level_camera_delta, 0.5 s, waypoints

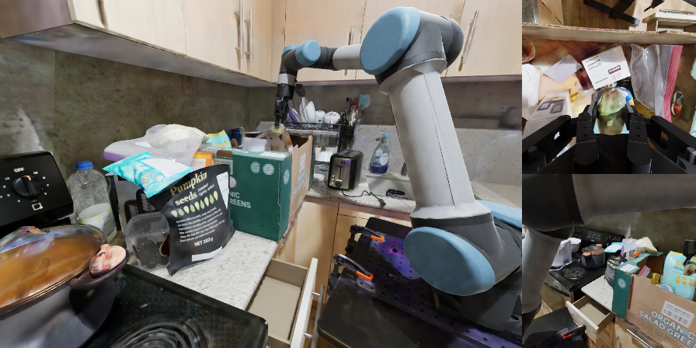R 79 74 917, -15 98 -16, -36 -20 -91, 35. Camera 885, 0 31 95, 100 -1 0

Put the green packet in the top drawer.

R564475282492500502478
